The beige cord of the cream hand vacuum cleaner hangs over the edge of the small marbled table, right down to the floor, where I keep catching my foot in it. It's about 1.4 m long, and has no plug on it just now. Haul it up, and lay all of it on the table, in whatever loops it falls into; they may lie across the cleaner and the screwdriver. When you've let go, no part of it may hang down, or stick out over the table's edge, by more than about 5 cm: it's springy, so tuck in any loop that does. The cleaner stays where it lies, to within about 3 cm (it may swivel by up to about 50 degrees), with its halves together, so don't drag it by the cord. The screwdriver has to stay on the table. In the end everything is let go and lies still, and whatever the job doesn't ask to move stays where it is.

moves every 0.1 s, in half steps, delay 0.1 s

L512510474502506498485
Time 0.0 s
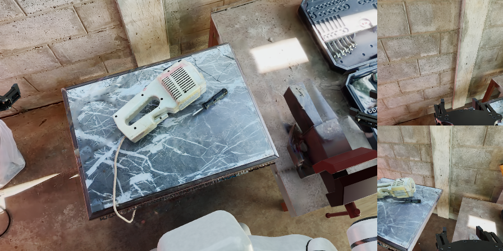C571 R593659316447558562577501564062e622649232 L396659325495557582600502504062e408650219

L524520449504512499485
L527532435505512497490
L529532434505512497500
L529532434505512497500
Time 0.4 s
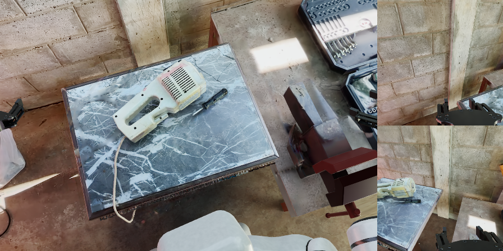C571 R593659316447558562577501564062e622649232 L401662316502554584600502496048e410655212

L529532436503512496500
L529532436503512496500
L529530436505512497500
L529530434505512495500
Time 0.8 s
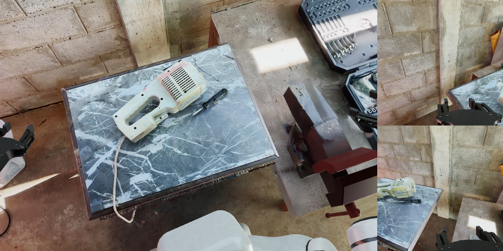C571 R593659316447558562577501564062e622649232 L407667303511551585599501486048e415661200

L529530434505512495500
L529530434505512497500
L531530436503512496500
L531528436503512494500
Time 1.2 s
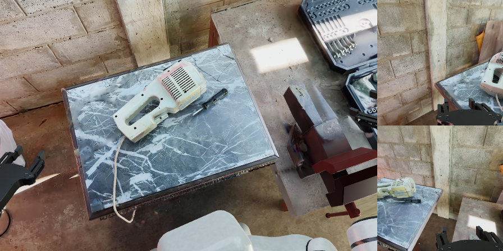C571 R593659316447558562577501564062e622649232 L414673289522547585597501475048e424666188

L529528436505512495500
L529530436505512495500
L529528436503512494500
L529526434503512494500
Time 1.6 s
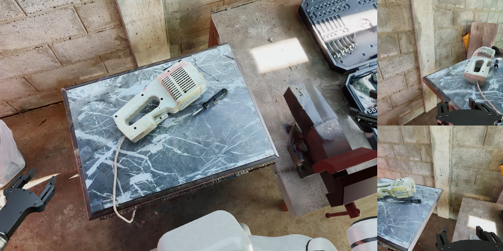C571 R593659316447558562577501564062e622649232 L419677278530544585594500467048e431668182

L529526436505512497500
L531528436505512495500
L531526436505512495500
L529526436505512495500
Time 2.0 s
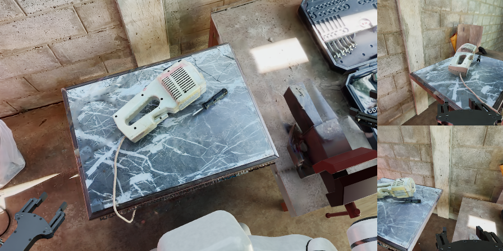C571 R593659316447558562577501564062e622649232 L425683265539540583590500457048e437668176

L530530438505512497500
L530532440503510496500
L532532442503510494500
L532544454503506496500
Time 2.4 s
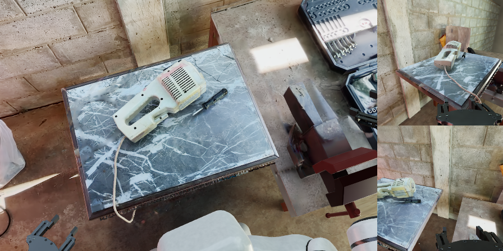C571 R593659316447558562577501564062e622649232 L431689253547537580586501449048e441668173

L532556465e534494475
L533560469e534492475
L525560470
L527562472
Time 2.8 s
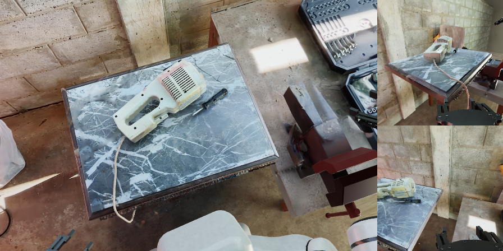C571 R593659316447558562577501564062e622649232 L438699245549536580585502447048e447667169

L530562475
L525566486
L519570495e499502504
L516570501e491502505
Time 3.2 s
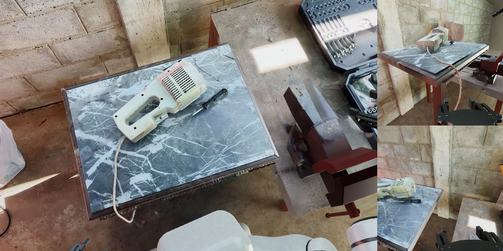C571 R593659316447558562577501564062e622649232 L443713241549536580585501447048e451669170

L510570502
L507572505
L507566509
L505542507
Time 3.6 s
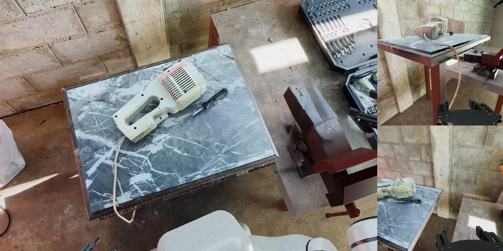C571 R593659316447558562577501564062e622649232 L445727242548536580585501448047e449670172

L505534507
L503534505
L503534505
L501528504
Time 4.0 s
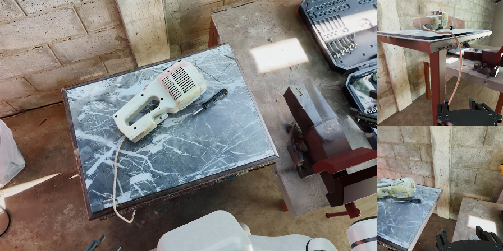C571 R593659316447558562577501564062e622649232 L446735243548536580586501448047e445671177

L504522503
L502518502
L502516500
L502516500
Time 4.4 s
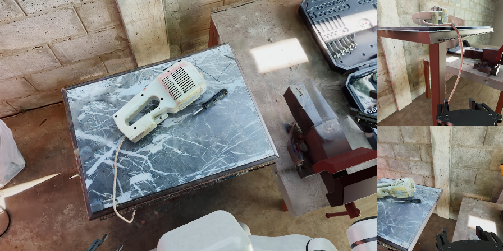C571 R593659316447558562577501564062e622649232 L447739244548536580586501448047e442672179

L502516500
L502514502
L500508502
hold
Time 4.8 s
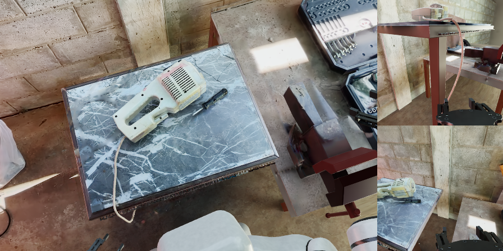C571 R593659316447558562577501564062e622649232 L447741244548536580586500448047e440672181

hold
hold
hold
L515512523
L527524547
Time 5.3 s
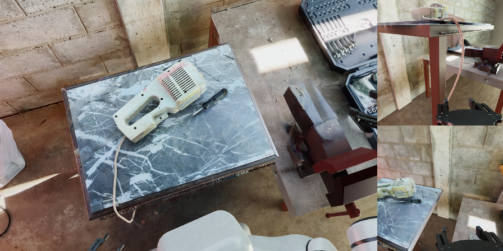C571 R593659316447558562577501564062e622649232 L447743245548537580586501448047e440673183

L535526558
L526516543
L523512534
L519514531
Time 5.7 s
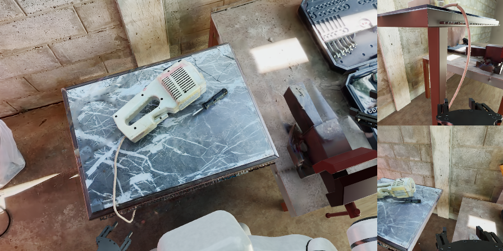C571 R593659316447558562577501564062e622649232 L452747253548536580585501448047e443675186

L519512531
L516510527
L515508521
L512506516
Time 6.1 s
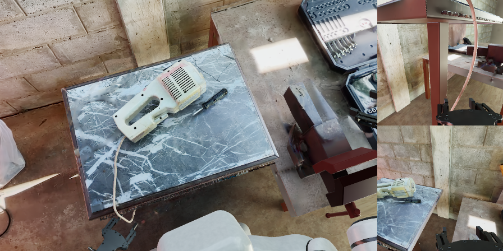C571 R593659316447558562577501564062e622649232 L455749259548536580585501448047e445676189

L510504514
L510504514
L510506514
L510506514
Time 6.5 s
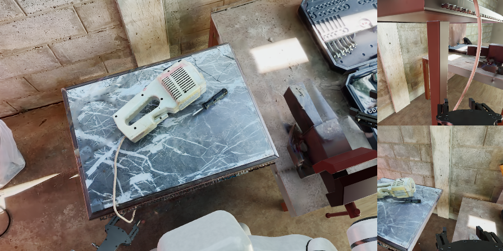C571 R593659316447558562577501564062e622649232 L457750261548536580585501448047e445677190

L507502509
L503500505500500498460
L502500500500500498460e492498499
L500500502500500500466
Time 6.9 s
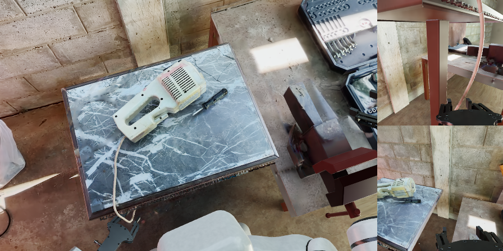C571 R593659316447558562577501564062e622649232 L458751262549536580585500448025e445677191

L496500501500500500486
hold
hold
hold
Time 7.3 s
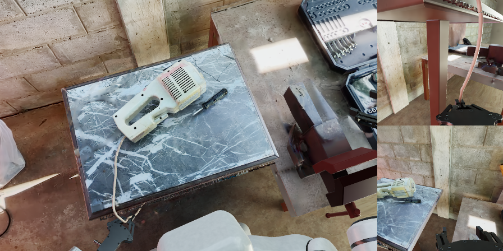C571 R593659316447558562577501564062e622649232 L458751263549536580585500448005e444677192

hold
hold
hold
hold
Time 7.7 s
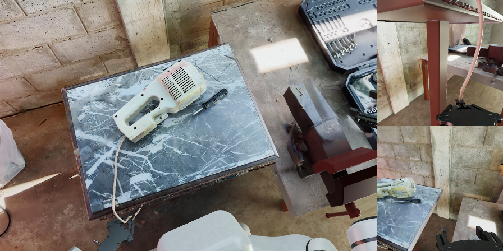C571 R593659316447558562577501564062e622650232 L458751263549536580585500448005e445677190

R481516481502492502494 L503476484
R463532464503484505494 L507450471
R453540454503480507500 L513440459
R470526471501488506500 L510462473
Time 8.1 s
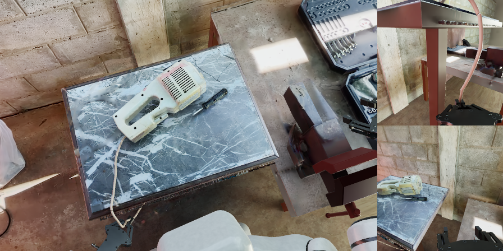C571 R589662312442556559572501570057e619653230 L458744259549536579585499447005e450676185

R470526471501488506500 L508462473
R462532461503482507500 L511450469
R453540452503480509500 L512440461e534470439
R470524471501490506500 L508462475e516474452
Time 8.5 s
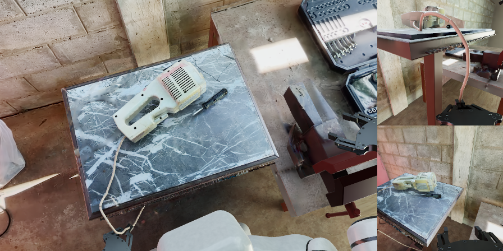C571 R580670303432552551561502579057e614658227 L461733253550535579585500447005e458673175

R470524471501490504500e483510477 L498462473
R462532461503482505500e480510472 L502448474498500502496
R457538455501480506500 L507436471
R472524471501490506500 L505460479500502502496e506472464
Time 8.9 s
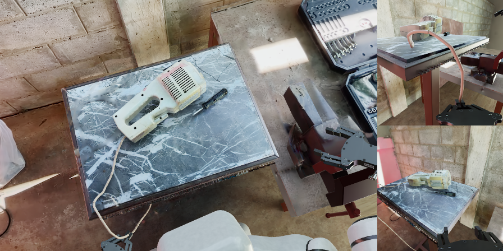C571 R573676296425549544552502586057e609662223 L461723248550536579585500447005e461668167

R472524471501490506500 L502458488498506502496e491472466
R462534461503484507500e479508476 L495444491495508503496
R455540454501480506500e478506474 L495430493499510504496
R474522472499490504500 L499456494500506502496
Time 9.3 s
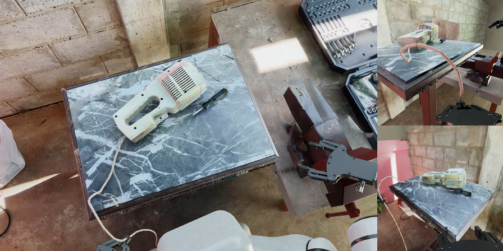C571 R567681290420546538543502590057e605664220 L461714247552537577583500444005e461664162

R474524472501490504500 L499456496500506502496
R462532461503484507500 L498442498498508502496
R455538454501480508500e481504481 L498428498499510504496
R472524473501488504500e497492479 L501456496499508504496
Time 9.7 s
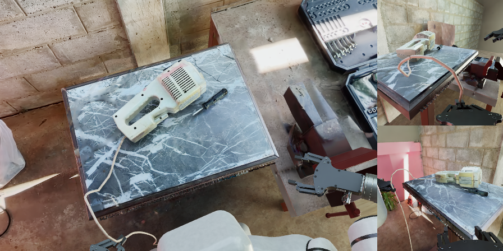C571 R558688282413542527530501595057e601666218 L461701247556538574580500439005e458660159

R476524474501490504500 L505460509496506501496
R463534464503484505500 L504450523494506497496
R454540456501482506500 L505436531498510500496
R470524473501490504500e498494486 L503462519498506502496
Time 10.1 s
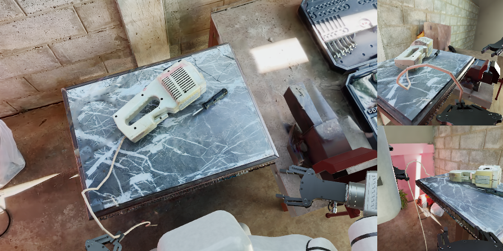C571 R553693276411540520522500597057e599666215 L462692249559539570577497437005e453658158

R469528481499492504500e503490484 L506466525496506501496
R465542480500490500500 L508460540492506497496
R455550477500488502500 L510450552494508499496
R470530487500492502500 L507468533
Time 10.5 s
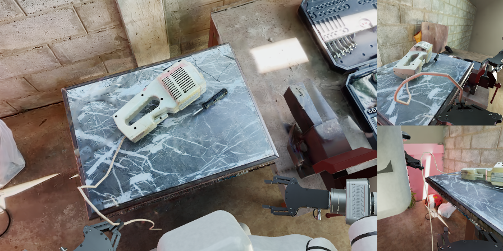C571 R544702270408538512513499599057e597667214 L463683257563542566575491434005e442658161

R467530489498494502500e496502497 L507468532498506500496
R458544487500492500500e494502499 L507460542494504497496
R456554483498490500500 L510450552494506497496
R471532491 L509468532498506500496
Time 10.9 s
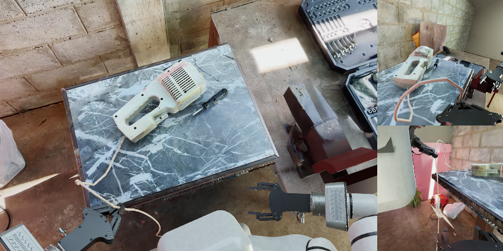C571 R538709268408538507507500600057e595668214 L465677264565542563573487433005e431657166

R467532493500496500500 L509468532498506500496
R457544489502492500500 L509458542492506497496
R448550486500490502500e494508511 L510448552494506497496
R467532493e509498506 L507468533
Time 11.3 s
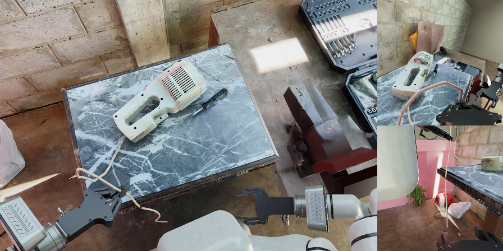C571 R530717265407538502502500600057e591671216 L466669272568543559571482432005e419654175

R470532495 L509468534494502497496
R458542497 L511460542485498492496
R444548495500498500500 L512448553487498492496
R464530498e506502511 L509468534495500495496
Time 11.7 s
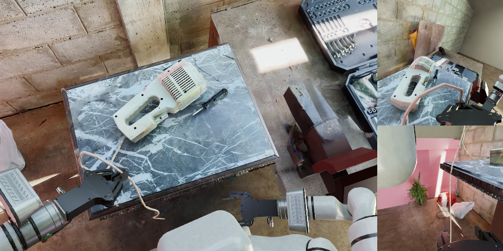C571 R522725264407538500500500600057e590672217 L468662280570544556570473434005e409649186

R462528500e510500512 L509470532493496495496
R460542500 L512464538483492489496
R446548497 L512454549485492490496
R462528500 L507470532493496495496
